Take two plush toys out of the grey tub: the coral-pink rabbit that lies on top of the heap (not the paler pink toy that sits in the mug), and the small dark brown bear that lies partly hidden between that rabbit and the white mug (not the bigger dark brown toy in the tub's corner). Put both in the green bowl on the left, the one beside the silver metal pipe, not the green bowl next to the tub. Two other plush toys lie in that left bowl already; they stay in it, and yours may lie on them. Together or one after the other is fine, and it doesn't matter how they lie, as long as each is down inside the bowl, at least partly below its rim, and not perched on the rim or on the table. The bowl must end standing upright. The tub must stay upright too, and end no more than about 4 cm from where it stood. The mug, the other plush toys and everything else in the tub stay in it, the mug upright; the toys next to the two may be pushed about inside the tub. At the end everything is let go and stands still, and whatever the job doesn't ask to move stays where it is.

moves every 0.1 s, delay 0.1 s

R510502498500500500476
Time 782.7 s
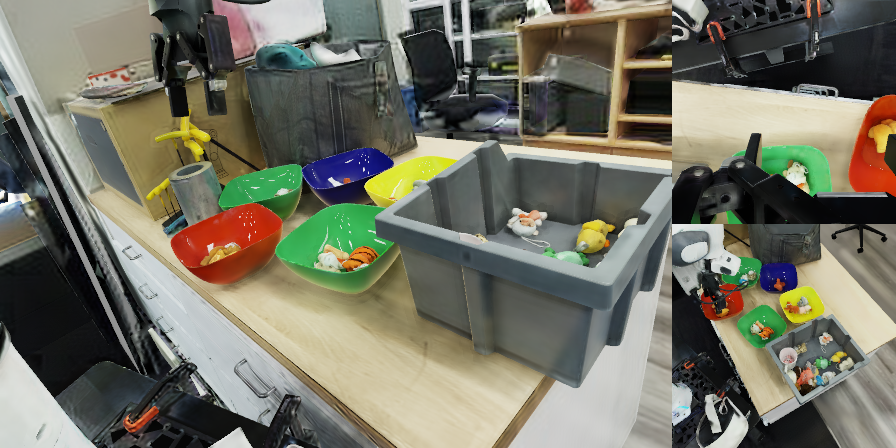C529 R450528379485596478425503566088e409439288

R519504496500501500476
R537508493500501499479
R552511491501501498489
R568514490
R577516489501501498500
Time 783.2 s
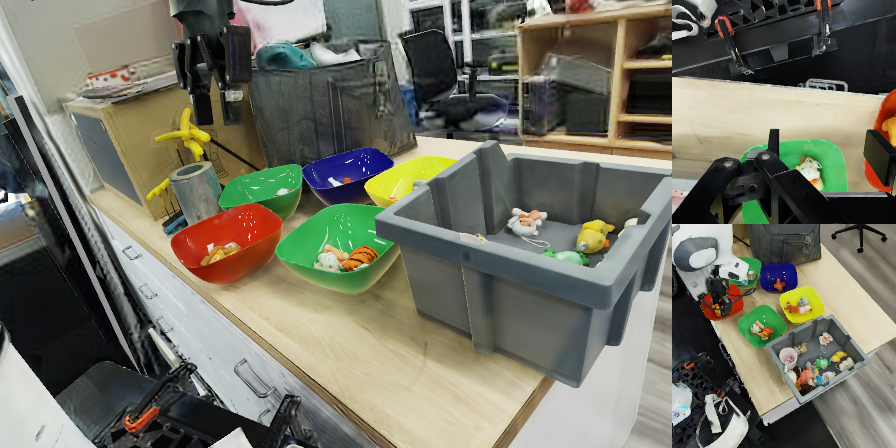C529 R460531376485597479427504568064e411438291

R584517489
R587518489500501498500
R589518490500501497500
R590518490500501497500
R590518490
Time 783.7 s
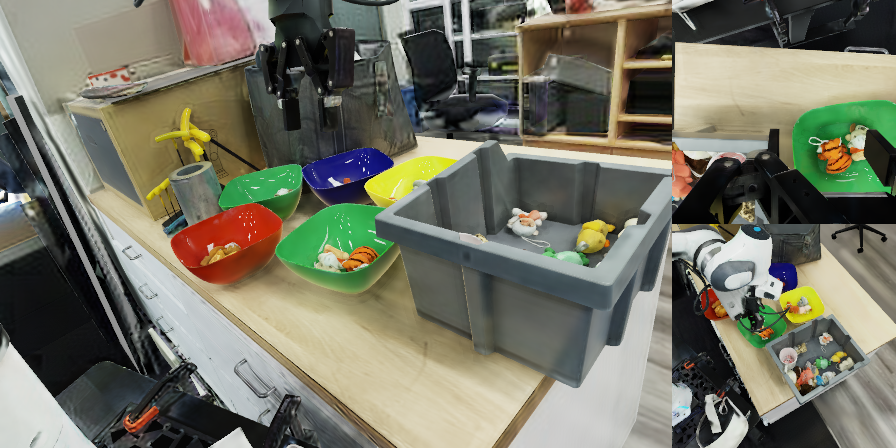C529 R490538372487597481430504571064e420438301

R591518489499500497500
R592518489499500497500
R592519489499500497500
R592520489499500497500
R592521489
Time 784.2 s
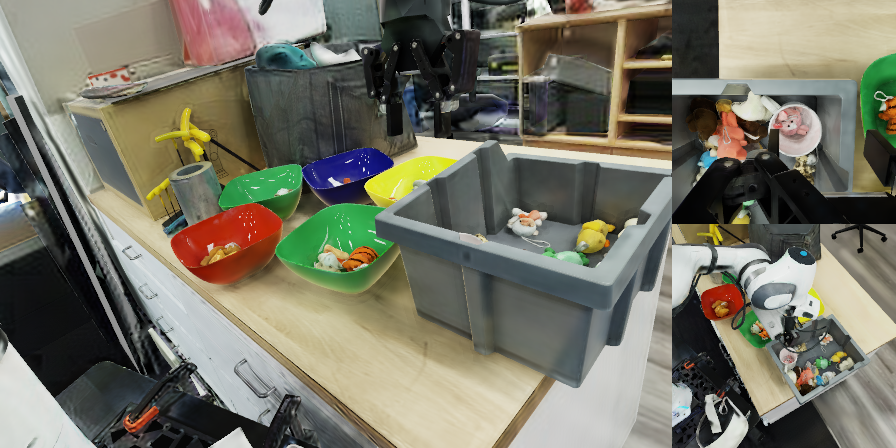C529 R520545367489598482432506573064e434441313

R587529489500501498500
R581537490501501498500
R563545492501501498500
R547549493501501498500
R529544496
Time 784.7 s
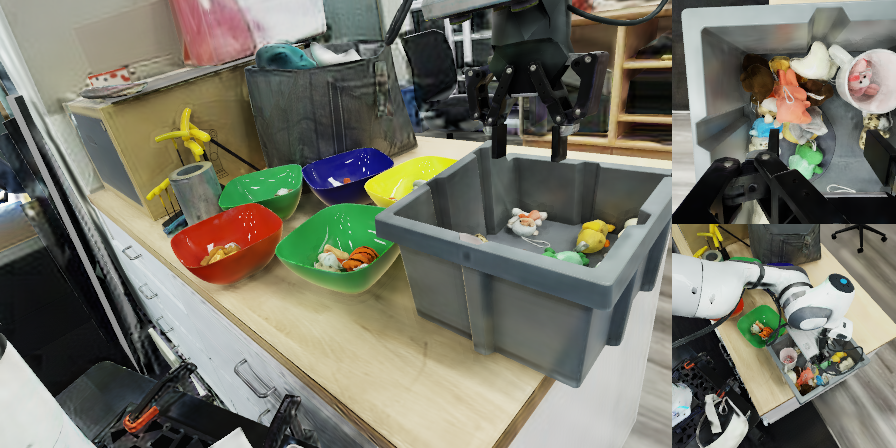C529 R546558361491598481434508575064e449449324

R516537498
R510521501
R507508502
R505500502
R505497502503500499500
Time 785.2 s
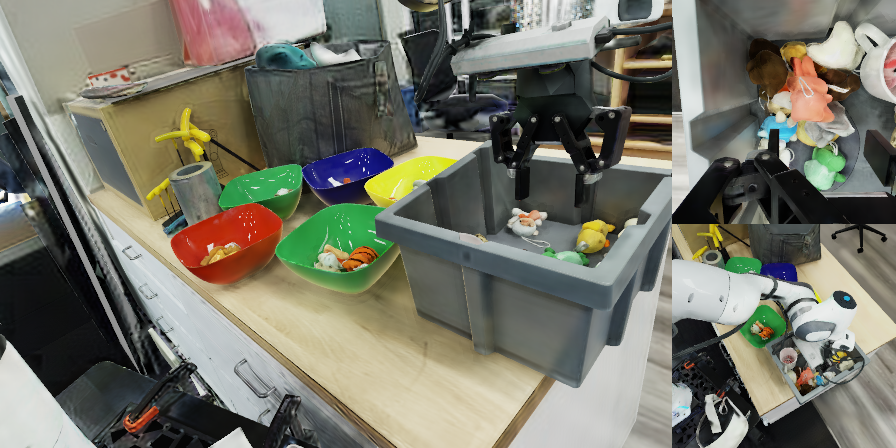C529 R549568360491598480434509575064e455453328

R504497502503500499500
R503497501
R502498500
hold
hold
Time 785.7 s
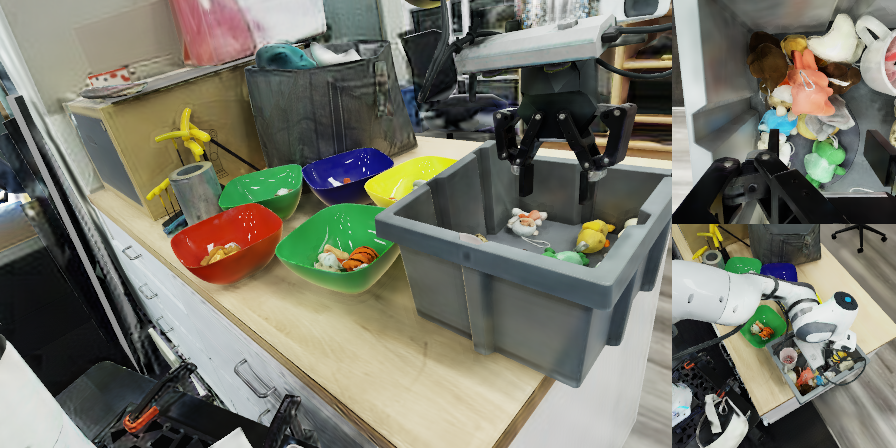C529 R550568361492598483434508575064e455453328

hold
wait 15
R496509498
R494518497
R492533495
R491545494
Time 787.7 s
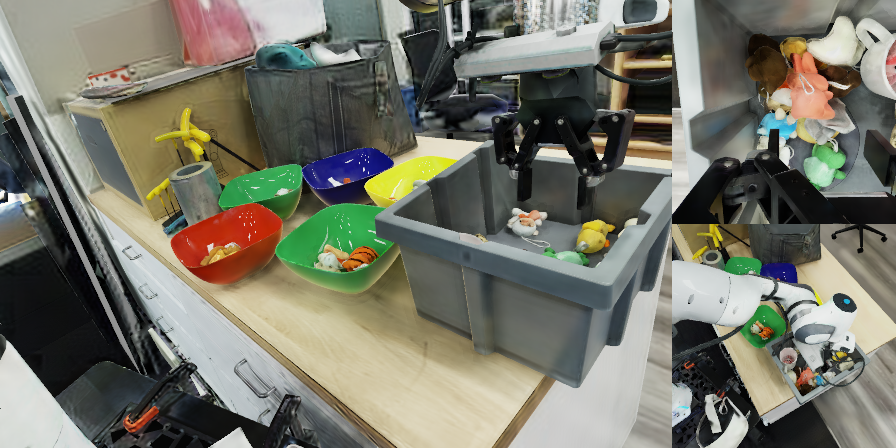C529 R548571360492598483434507575064e455454328

R492551494
R494554494
R498547496
R501539497
R503530499
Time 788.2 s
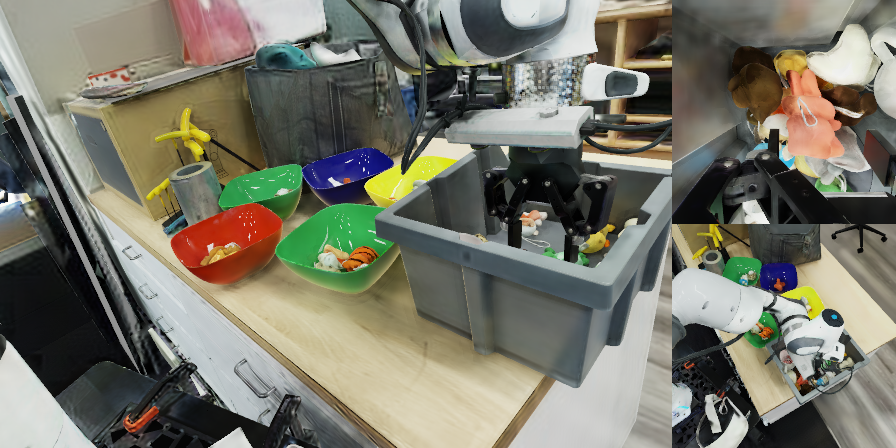C529 R544587357492598482435508575064e457456330

R504524500
R505519500
R505516501
R505512501
R505509502
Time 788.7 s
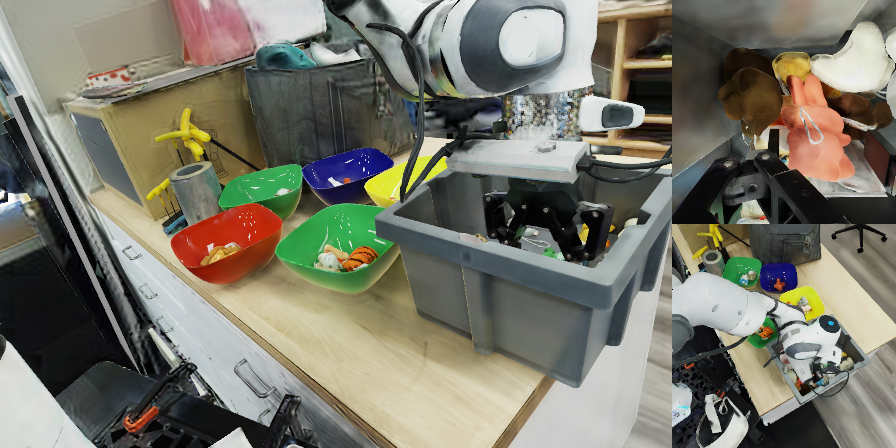C529 R544593356492598482435508575064e459458332

R505507502
R505507502
R505506502
R505506502
R504504502
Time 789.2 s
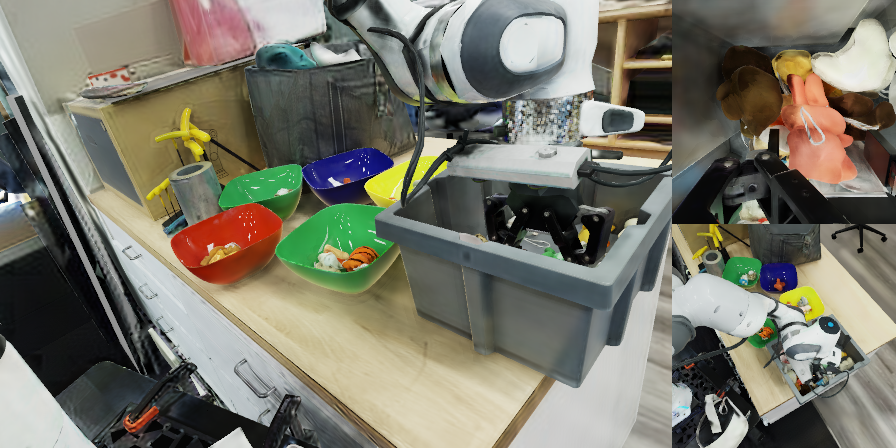C529 R544594356492598483435508575064e460459332

R504502502
R504500502
R503499502
R502499501
hold
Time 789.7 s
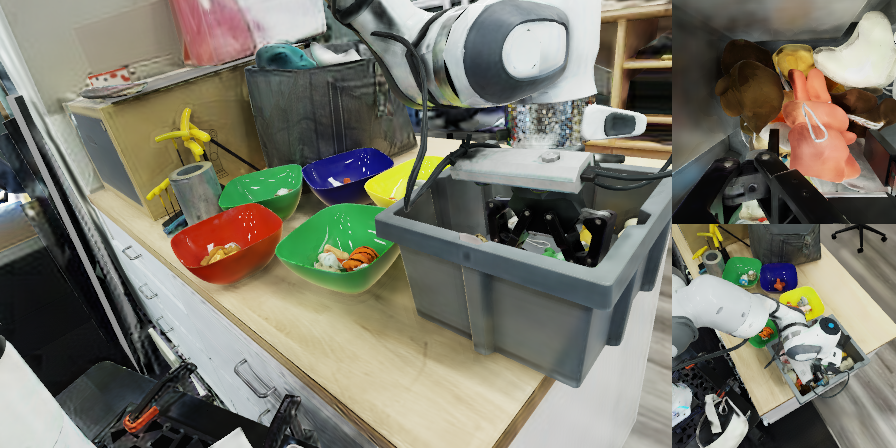C529 R545594357492598483434508575064e461459332

hold
hold
hold
R499499499499500501460
R499499499500500500460
R499499499499500501460
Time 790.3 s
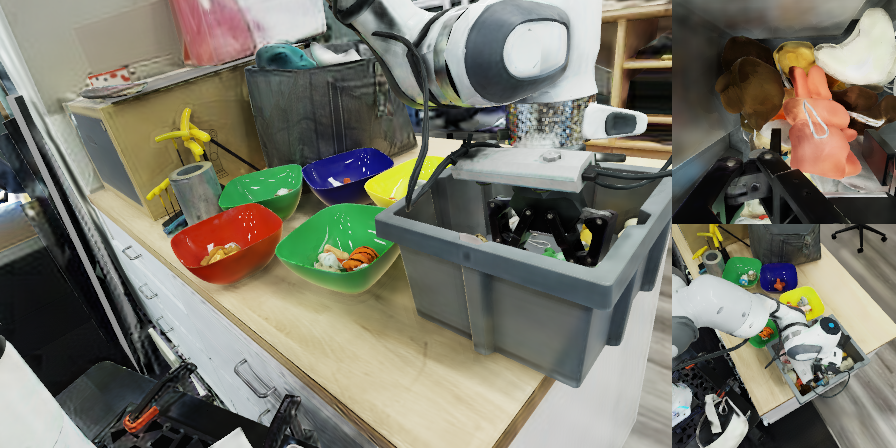C529 R546595357492598483434508575051e461460332

R499499499500500500460
R499499499500500500460
R499499499500500500462
R499499499500500500462
R499499499500500500462
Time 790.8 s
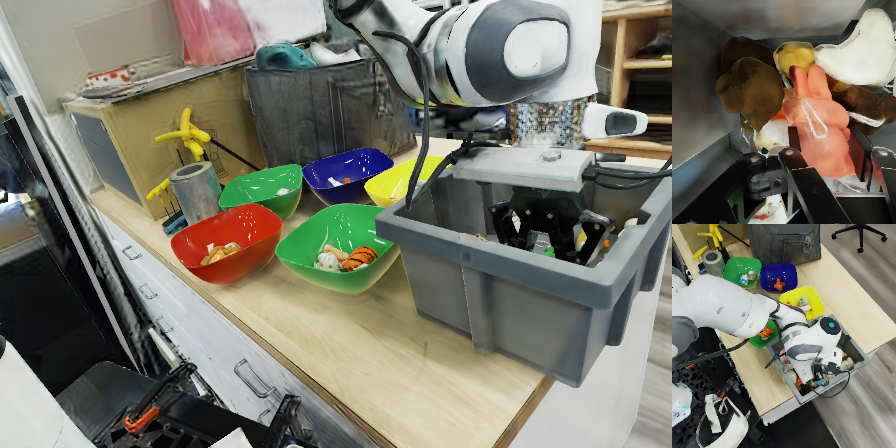C529 R546594357492598483434508575039e461459332

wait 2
R499493500
R500488501
R501475503
R502463506
R503447508
R504435510
R502423514
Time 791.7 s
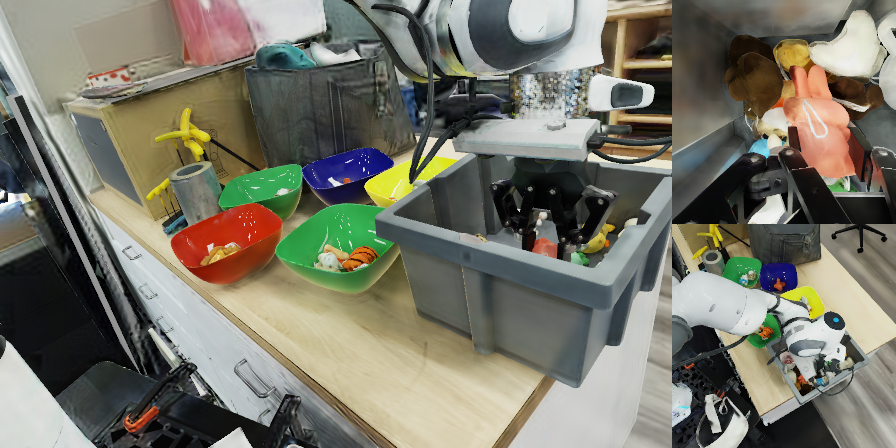C529 R547583359491598485435506575039e458456330

R501416517
R489419528498499498490
R478426538498498498490
R462448550498496498490
R450467558499494498490
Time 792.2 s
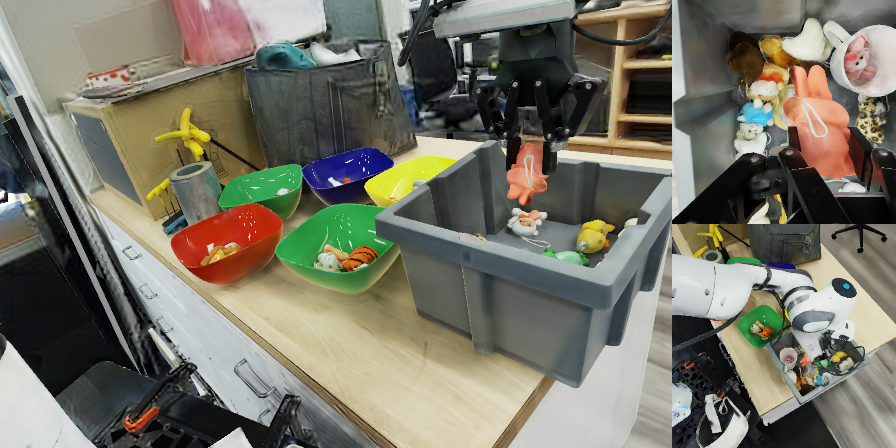C529 R542555371491599486432504573039e449450326

R443485561499493497490
R439497561499494497490
R437504558500494497490
R437506557500494497490
R440508557501494496490
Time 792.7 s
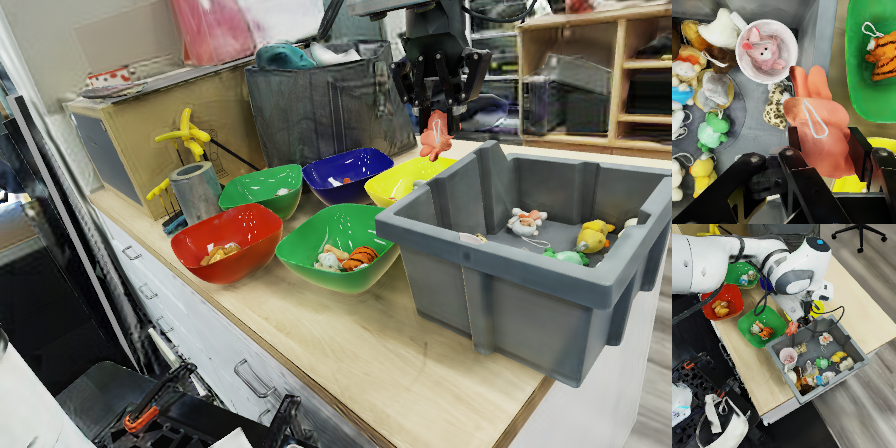C529 R519551396491599487424502565039e441447328

R441510558502494495490
R442512559503494495490
R442514559503494495490
R443516560503494496490
R444519562503494496490
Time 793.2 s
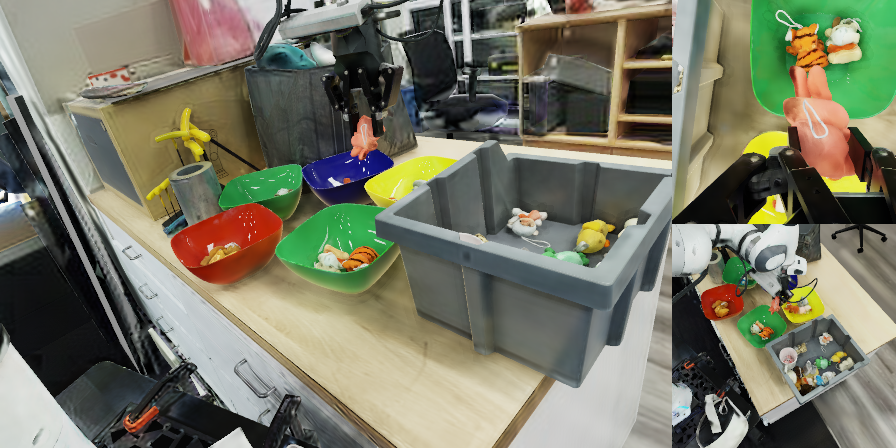C529 R495554419494599489417501556039e436447333

R445521564504494496490
R446521567504495496490
R447520570504495497490
R448519572503495497490
R448519573503494497490
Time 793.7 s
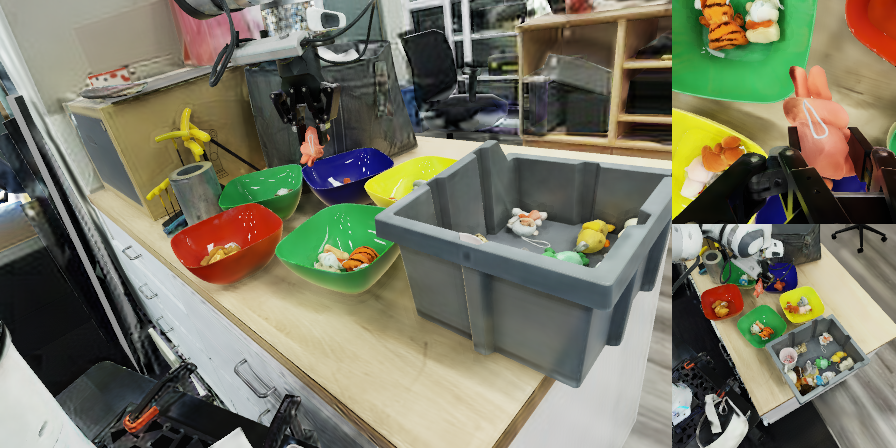C529 R471560440496600493412500547038e433451341

R448520575503494496490
R449521575504494496490
R449521576504494496490
R450523576504494496490
R450524577504494496490
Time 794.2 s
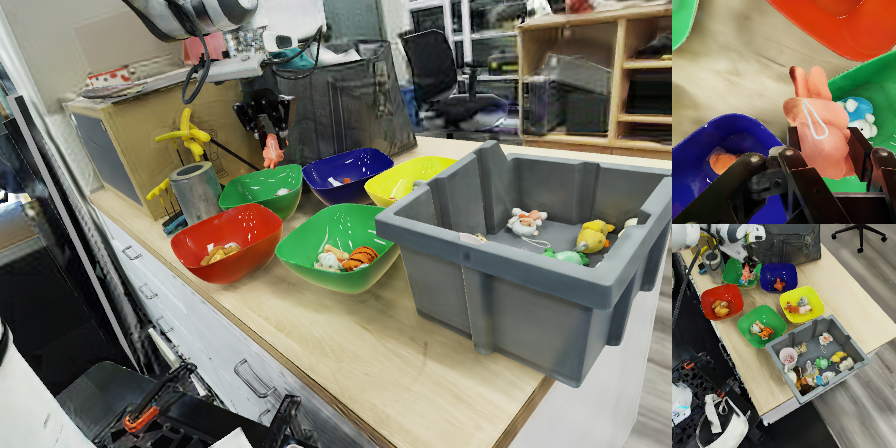C529 R448565463496600496407498537039e430460354

R454537572503495496490
R457548567503495496490
R469558552502497496490
R480563541501499497490
R492558530502501497490
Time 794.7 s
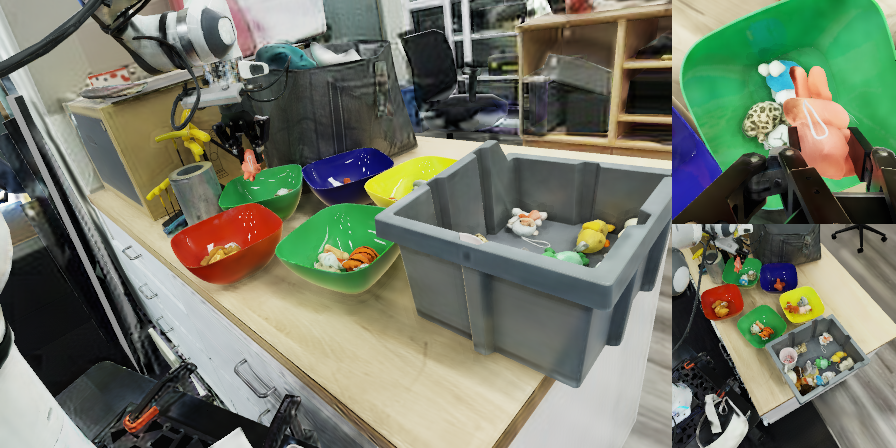C529 R430580481497600498404498529039e426475368

R499551523502502497490
R502539517502502497490
R502530513502502496490
R501521511502502496490
R501516510503502496490
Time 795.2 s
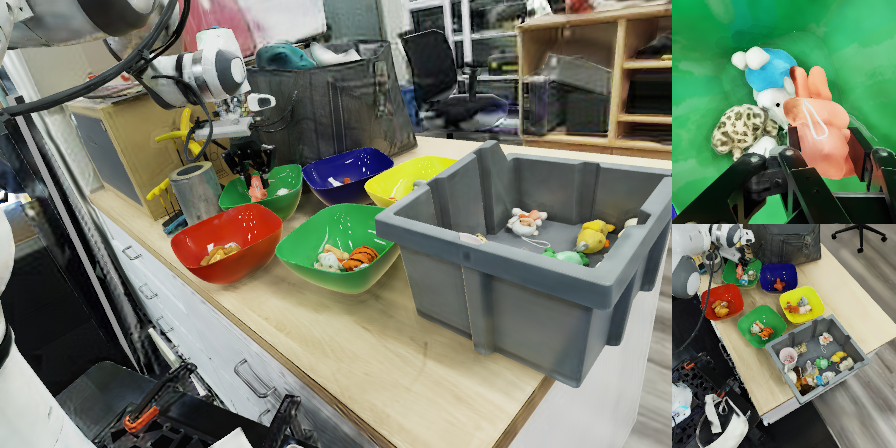C529 R430595485497600497404498529039e426485374

R500511509503502496490
R500508508502502496490
R500506507502502496490
R500506507502502496490
R500506506502502496490
R500506506502502496490
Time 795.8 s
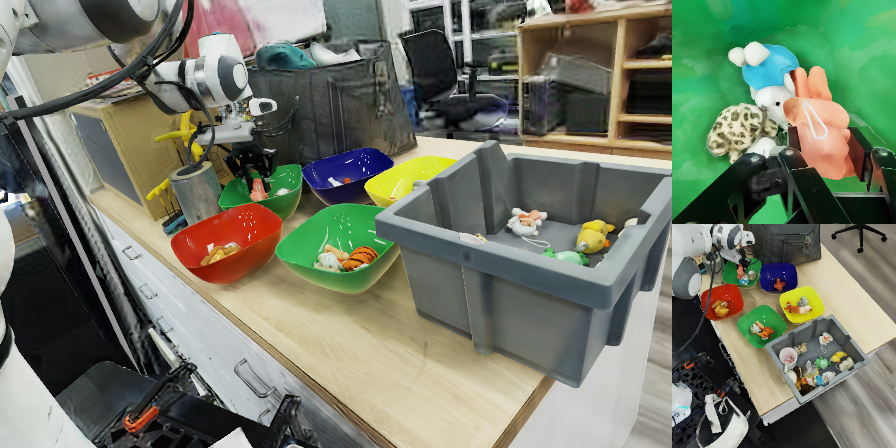C529 R430596486497600499404498529038e426487375

R500505505501501497490
R500504503
R502502502
R503501501
R503500500
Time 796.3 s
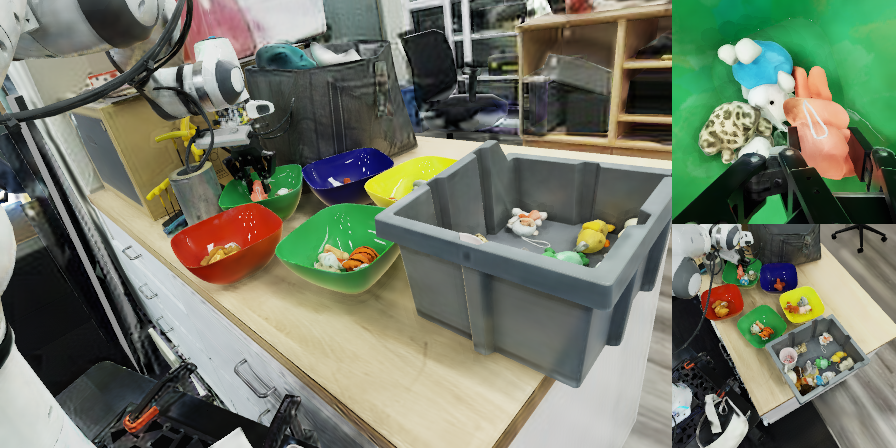C529 R430598487500600500405500530038e425488375

R502499500
hold
hold
hold
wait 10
R499499499500500500526
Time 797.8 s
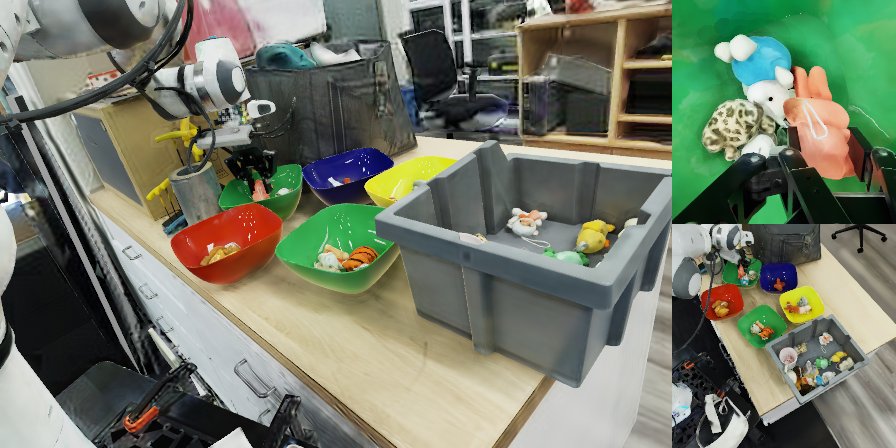C529 R430598487500600500405500531038e425488376

R499499499500500500526
R499499499500500500526
R500499499500500500519
R500499499500500500509
hold
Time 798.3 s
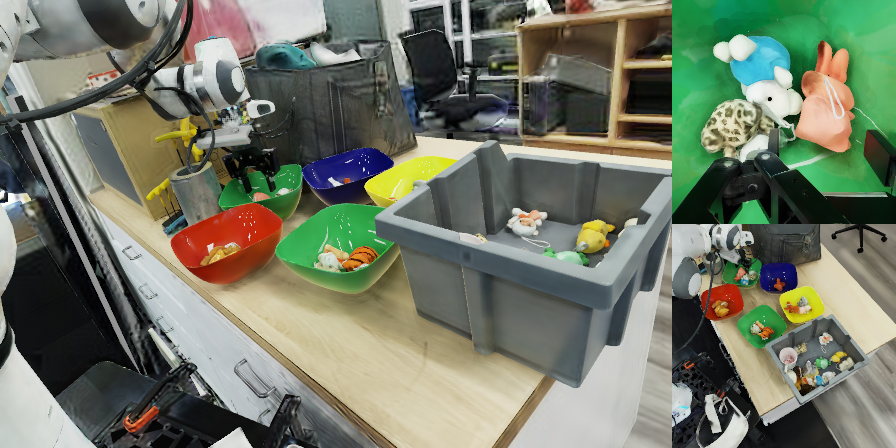C529 R430598487500600500405500530064e425488376

hold
hold
hold
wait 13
R500492499
R500484500
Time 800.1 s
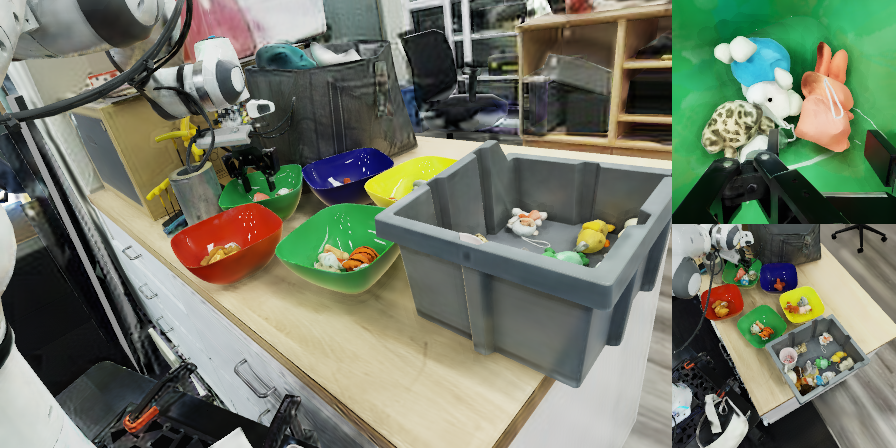C529 R430597487500600500405500530064e425487375

R502468498
R503455496
R511444485499502501500
R519438474498504502500
R534446456497510503500
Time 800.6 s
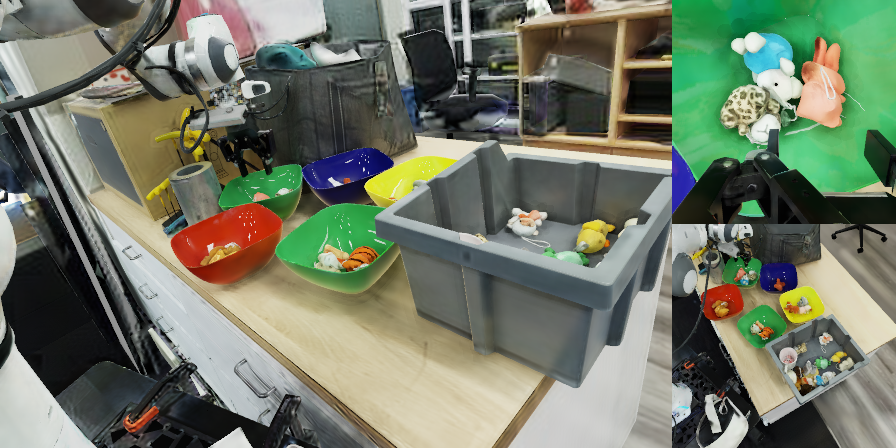C529 R433582486501600500405501531064e426479370

R545456442497515505500
R552470430496518505500
R555480424496519505500
R553485423497520505500
R551486425498520505500
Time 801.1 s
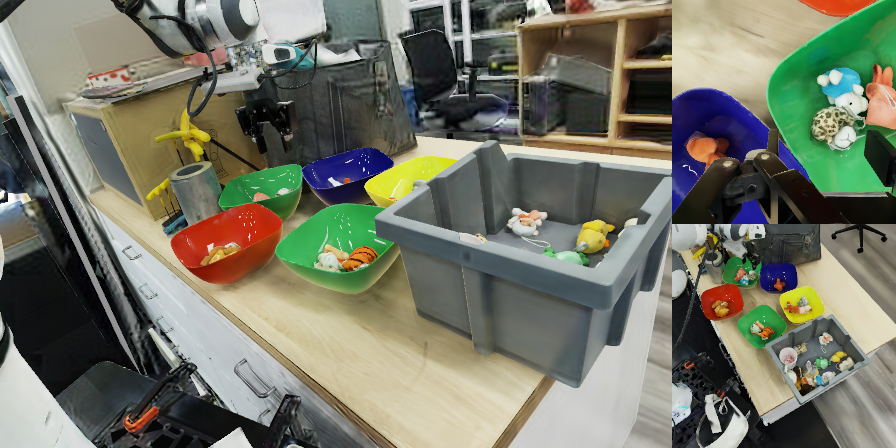C529 R455569464497600495413500549064e431463357

R550486428499520505500
R550485432499520504500
R550485434500519504500
R551484436500519504500
R551484437500518504500
